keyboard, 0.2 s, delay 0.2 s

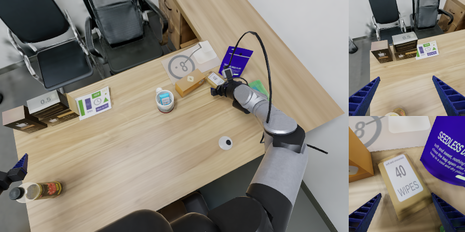R 251 870 487, -22 72 65, 94 -1 33, 102. L -527 563 55, -17 56 81, 98 1 19, 103. Camera 892, -1 94 33, 100 1 0

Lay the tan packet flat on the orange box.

R> a5 s6
